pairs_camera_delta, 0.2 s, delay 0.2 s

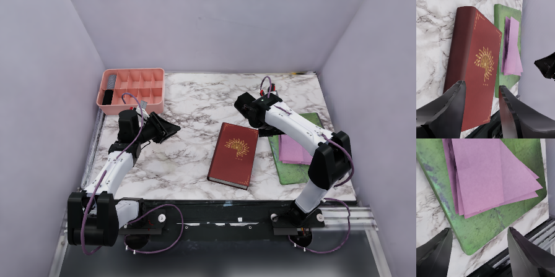R 269 -27 899, 59 -1 81, 80 -10 -59, 50. L -130 -38 893, 63 -41 66, 49 -46 -74, 29. Camera 946, 1 -49 -87

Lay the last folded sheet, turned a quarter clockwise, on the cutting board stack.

done
